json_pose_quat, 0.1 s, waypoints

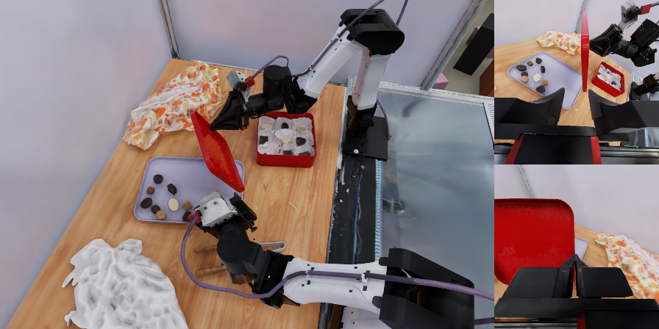R 418 -92 176, 84 54 1, 54 -84 2, 2. L 323 126 180, 54 -84 -9, -77 -54 34, 50. Camera 192 428 817, 14 -54 -83, -97 -24 -1
{"right": {"position": [0.418, -0.092, 0.176], "rotation": [0.194, -0.673, -0.206, -0.684], "gripper": 0.002}, "left": {"position": [0.323, 0.126, 0.180], "rotation": [0.421, 0.699, -0.234, 0.529], "gripper": 0.050}}

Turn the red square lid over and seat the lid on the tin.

{"right": {"position": [0.421, -0.097, 0.197], "rotation": [0.199, -0.648, -0.183, -0.712], "gripper": 0.000}, "left": {"position": [0.321, 0.115, 0.197], "rotation": [0.447, 0.663, -0.243, 0.550]}}
